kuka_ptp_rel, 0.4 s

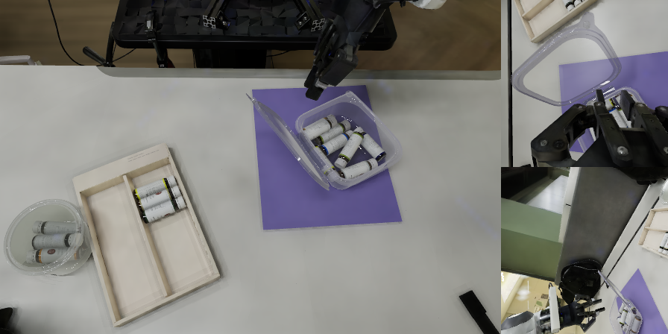R joints -15 -5 29 -154 -50 153 -26, 439 63 182, 29 -36 -89, -95 3 -32, 28. Camera 812 -48 617, -46 1 -89, 1 100 1

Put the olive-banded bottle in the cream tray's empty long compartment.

PTP_REL {A1 1.53, A2 7.13, A3 1.08, A4 6.16, A5 11.21, A6 -3.30, A7 -21.78}
GRIP(32.0)
